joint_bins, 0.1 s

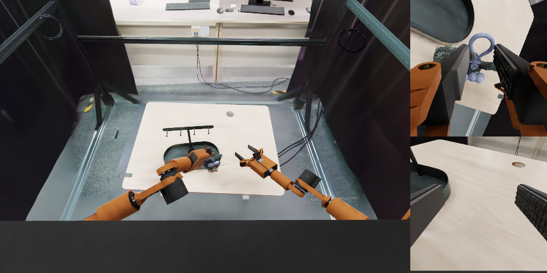R joints 124 -65 -150 -58 12 -4 34, 566 -182 95, 79 49 -37, 53 -85 0, 72. L joints -94 -95 154 -96 19 66 -104, 476 -16 194, 55 -39 -74, 40 -66 64, 26. Torso joints 18. Base. Camera 58 -1 933, 58 0 -82, 0 -100 -1

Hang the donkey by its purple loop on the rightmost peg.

128 128 128 126 128 130 128 254 131 124 126 130 139 128 146 76 128 128 128 128
